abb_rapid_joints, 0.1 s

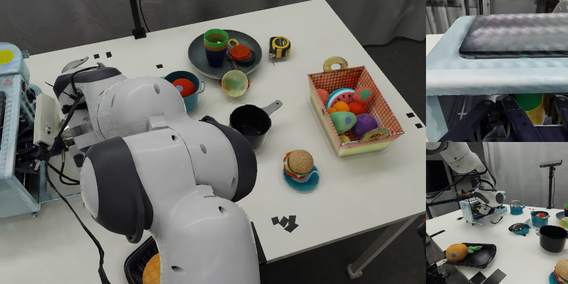R joints -14 45 29 -99 77 125 42, 653 332 148, 9 96 -25, 100 -9 0, 34. Camera 38 -3 926, 55 -16 -82, -28 -96 0
MoveAbsJ [-13.6,45.2,28.5,-99.0,76.8,124.8,42.5], vmax, fine, tool0;
g_MoveTo 34.2;

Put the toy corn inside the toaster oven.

MoveAbsJ [-13.3,46.3,29.1,-98.0,79.0,126.8,41.8], vmax, fine, tool0;
g_MoveTo 51.9;
